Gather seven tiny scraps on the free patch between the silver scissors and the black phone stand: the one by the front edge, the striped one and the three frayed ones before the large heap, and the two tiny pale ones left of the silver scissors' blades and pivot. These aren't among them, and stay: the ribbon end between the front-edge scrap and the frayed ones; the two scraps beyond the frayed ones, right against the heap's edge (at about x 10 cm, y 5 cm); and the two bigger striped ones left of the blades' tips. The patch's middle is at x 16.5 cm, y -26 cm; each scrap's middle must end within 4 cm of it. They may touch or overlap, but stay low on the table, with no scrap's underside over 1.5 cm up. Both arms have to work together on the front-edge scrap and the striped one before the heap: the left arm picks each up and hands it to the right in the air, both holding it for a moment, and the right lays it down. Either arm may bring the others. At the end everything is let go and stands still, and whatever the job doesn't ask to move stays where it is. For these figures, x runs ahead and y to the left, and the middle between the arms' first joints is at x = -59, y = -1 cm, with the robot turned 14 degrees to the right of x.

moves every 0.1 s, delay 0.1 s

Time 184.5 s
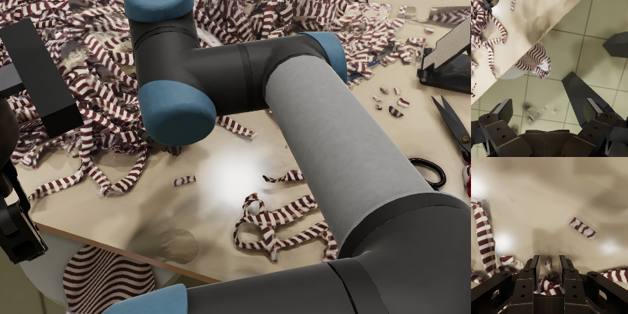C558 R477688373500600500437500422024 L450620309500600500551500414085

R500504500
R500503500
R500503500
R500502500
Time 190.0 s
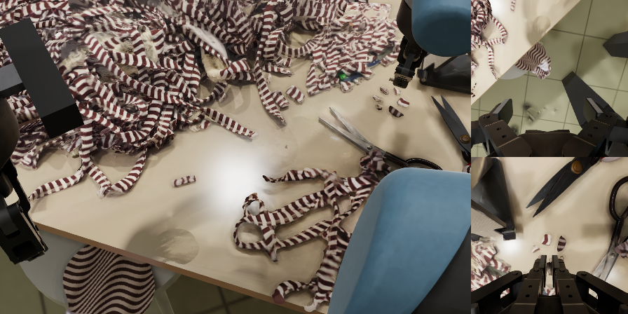C558 R563677396500600501460501408007 L450620309500600500551500414085

R500505499
R499504499
R499502499
hold
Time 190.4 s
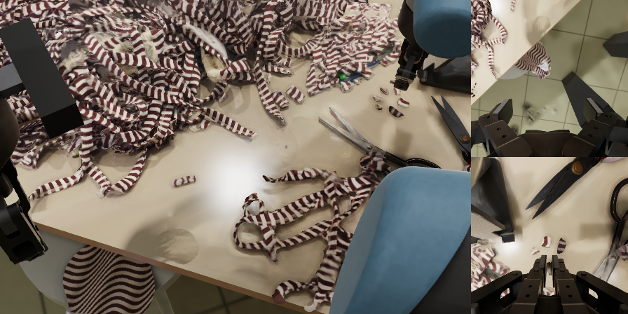C558 R564678395500600500460500408007 L450620309500600500551500414085

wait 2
R499505500
R499511500
R499517500
R499520500
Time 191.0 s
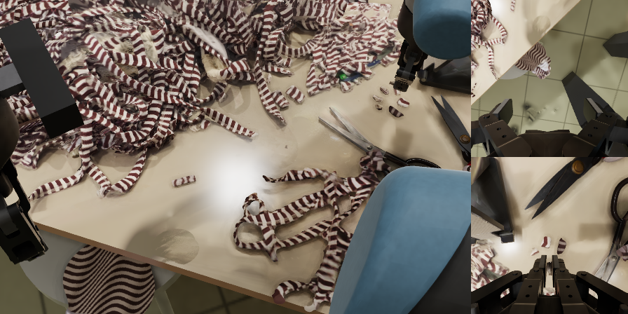C558 R563679395499600500460500408007 L450620309500600500551500414085

R499522500
R499524500
R499520500
R499517500
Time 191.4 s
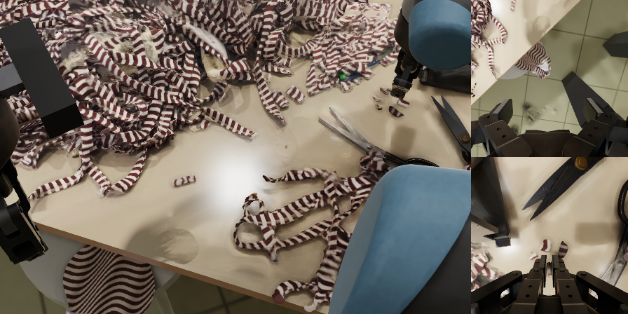C558 R563684395499600500460500408007 L450620309500600500551500414085

R499512499
R499508499
R499505499500500500514
R499504500500500500509
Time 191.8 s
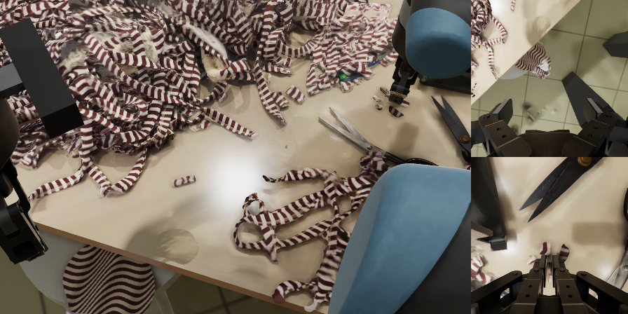C558 R563687395499600500460500408007 L450620309500600500551500414085

R499503500500500500509
R499502500500500500509
hold
hold
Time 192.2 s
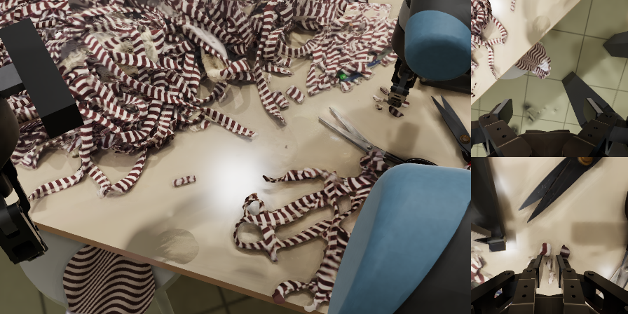C558 R563687395499600500460500408017 L450620309500600500551500414085

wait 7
R500493500
R500487500
R500466500500500500508
R501445501500500499508
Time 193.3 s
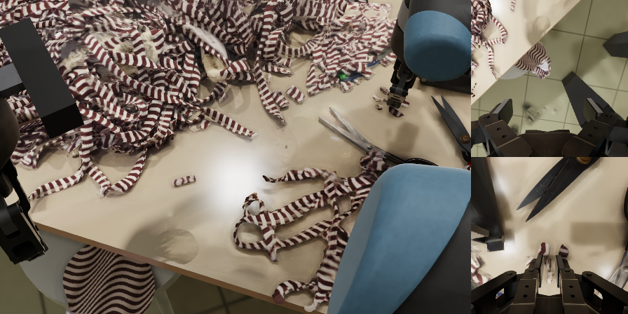C558 R563687395499600500460499408016 L450620309500600500551500414085

R491428495501500499540
R482418488501500499540
R482433488501500499540
R477431484501500500540
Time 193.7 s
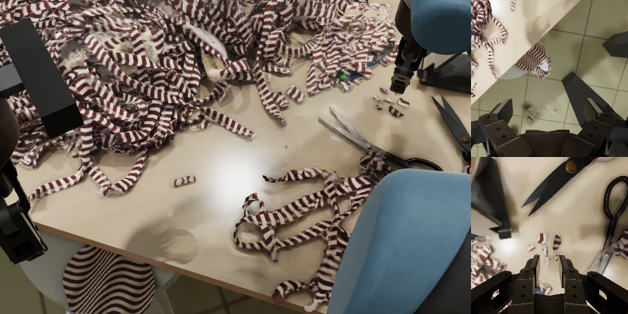C558 R561674394500600499460499408029 L450620309500600500551500414085

R473430481501500500540
R478444484500500500535
R483459488500500500525
R490474492500500500522
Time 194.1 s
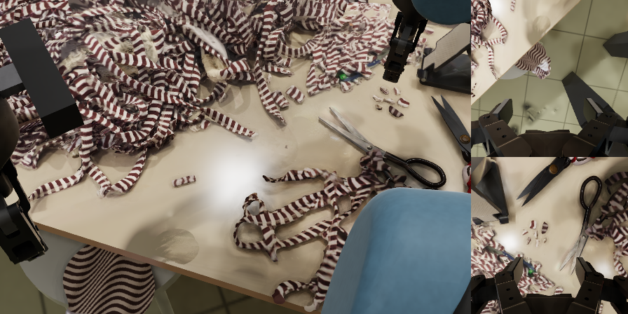C558 R556659390500600500460500408067 L450620309500600500551500414085

R495485496500500500514
R498490498
R499493499
R500494500
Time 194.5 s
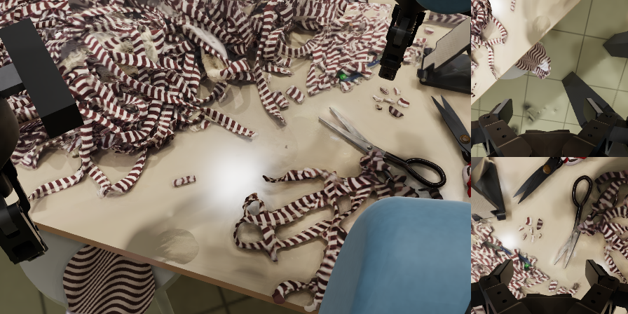C558 R554655388500600499460499408085 L450620309500600500551500414085

R500496501
R500497501
hold
hold
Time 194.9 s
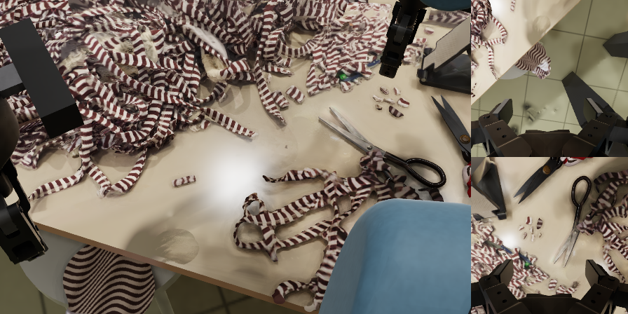C558 R554654388500600499460499408085 L450620309500600500551500414085

hold
hold
hold
hold
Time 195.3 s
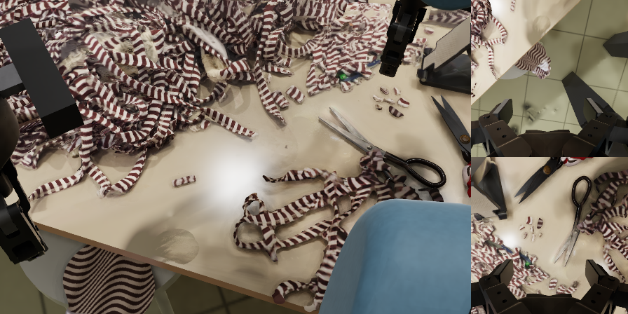C558 R554653388500600500460499408085 L450620309500600500551500414085

hold
hold
hold
hold
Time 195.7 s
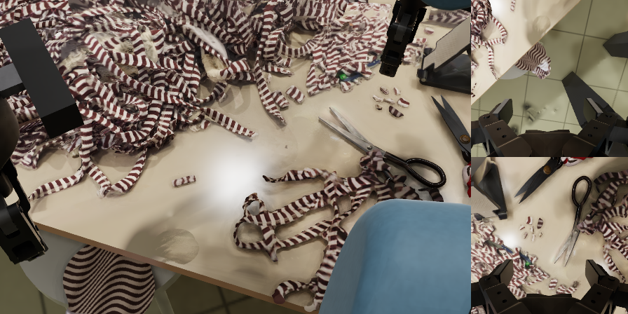C558 R554653388500600500460500408085 L450620309500600500551500414085

hold
hold
hold
hold
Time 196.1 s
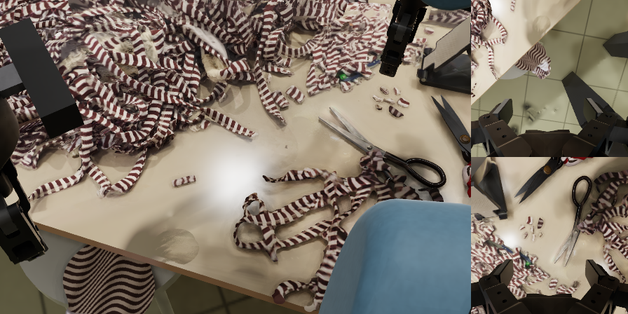C558 R554653388500600500460500408085 L450620309500600500551500414085

hold
hold
hold
hold
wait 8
done
